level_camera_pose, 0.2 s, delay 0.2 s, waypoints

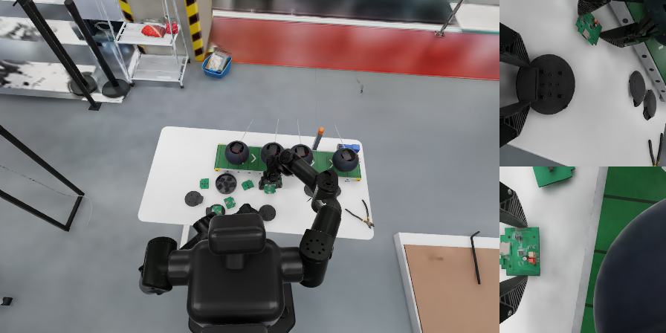R 122 1385 625, 1 100 1, 100 -1 10, 60. L 65 1382 471, 67 64 38, 49 0 -87, 43. Camera 1395, 1 88 48, 100 -1 0
R530846406501600501600499510060 L516845368567564538549500413043

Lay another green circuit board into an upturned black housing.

R530842399501600500598499482050 L516846368567564538549500413036
